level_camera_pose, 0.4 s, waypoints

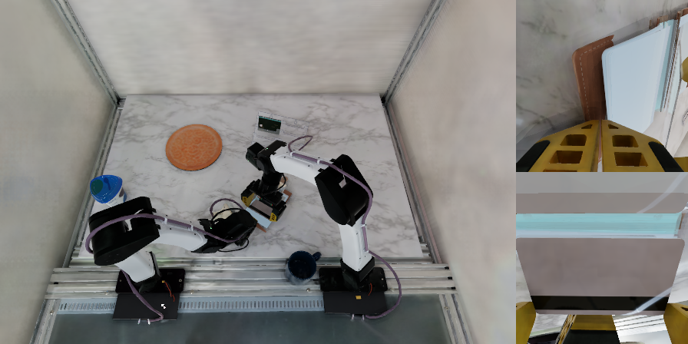R 13 908 382, -23 90 -37, 84 -1 -54, 85. L -11 942 354, 47 72 51, 49 -69 53, 0. Camera 954, 1 86 51, 100 -1 0
R503727346477590463584499446085 L497735339547572551549431553000

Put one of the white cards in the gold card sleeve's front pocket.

R505728349480592468584500446083
